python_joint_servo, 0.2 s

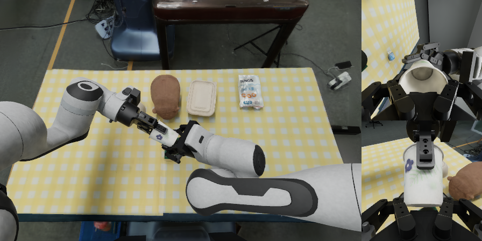R joints 106 -44 -90 -162 6 195 -110, 444 0 196, 38 69 -62, 88 -48 0, 49. L joints 17 25 -19 -115 -55 88 6, 457 20 231, -46 -86 -24, -11 -21 97, 66. Camera 234 -42 864, 39 0 -92, -3 -100 -1
right.servo_j([1.845, -0.767, -1.570, -2.820, 0.100, 3.404, -1.922])
right.gripper.move(0.049)
left.servo_j([0.288, 0.436, -0.326, -2.013, -0.961, 1.541, 0.102])
left.gripper.move(0.066)

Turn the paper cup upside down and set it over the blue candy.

right.servo_j([1.840, -0.768, -1.569, -2.821, 0.099, 3.401, -1.924])
right.gripper.move(0.050)
